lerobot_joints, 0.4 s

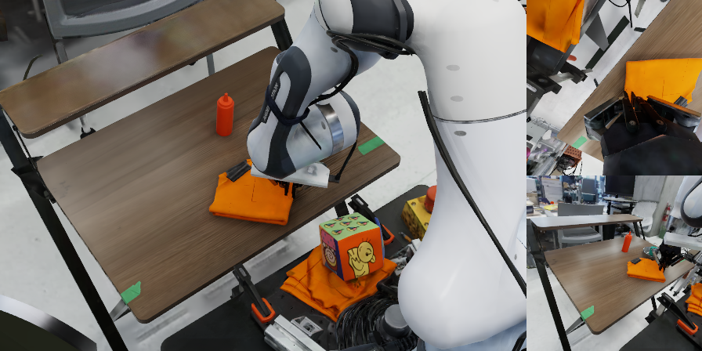R joints -8 33 0 -136 -4 170 40, 479 -54 20, 0 0 -100, 69 73 0, 9. Camera -183 439 1089, 53 -34 -78, -55 -84 0
{"j1.pos": -7.7, "j2.pos": 33.5, "j3.pos": 0.5, "j4.pos": -136.1, "j5.pos": -3.6, "j6.pos": 169.7, "j7.pos": 39.8, "grip.pos": 11}

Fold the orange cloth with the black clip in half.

{"j1.pos": -9.1, "j2.pos": 19.2, "j3.pos": 2.1, "j4.pos": -140.1, "j5.pos": -2.3, "j6.pos": 159.1, "j7.pos": 38.5, "grip.pos": 0}
